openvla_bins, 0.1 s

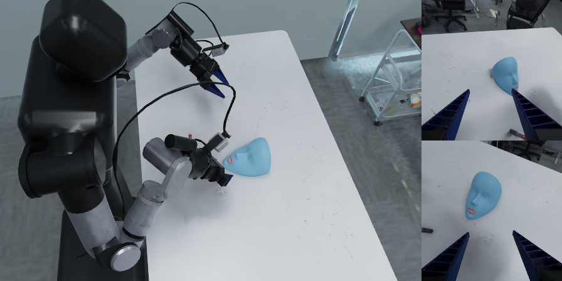R 39 86 1116, 54 6 84, 65 61 -46, 78. L 52 -180 1246, 74 62 28, -24 62 -75, 77. Camera 1144, 0 -56 -83

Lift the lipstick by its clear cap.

121 122 135 125 122 124 174 126 129 126 123 130 133 172
